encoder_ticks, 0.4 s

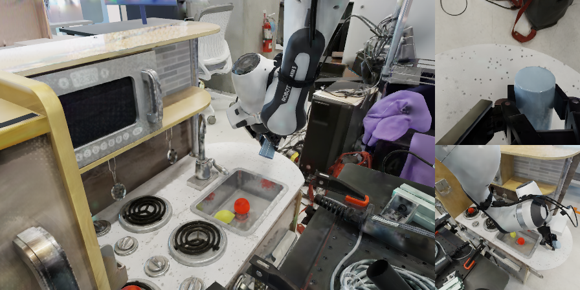R joints -8 63 -21 -93 -38 162 -73, 598 -361 69, 2 -54 -84, -100 -4 0, 43. Camera 223 405 524, 53 -70 -48, -80 -61 0
1957,2761,1804,989,1619,3889,1221,43

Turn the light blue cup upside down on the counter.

2212,2887,1591,966,1547,3869,1507,4
